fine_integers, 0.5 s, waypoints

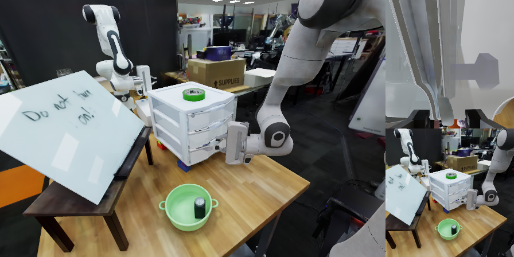R 512 -5 129, 63 78 -1, 0 0 -100, 34. Camera 74 387 536, 74 -45 -50, -54 -84 -3
51179,-493,12874,-15095,5369,-5319,3404

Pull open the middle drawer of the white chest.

48189,-733,16807,-15086,5342,-5331,3549
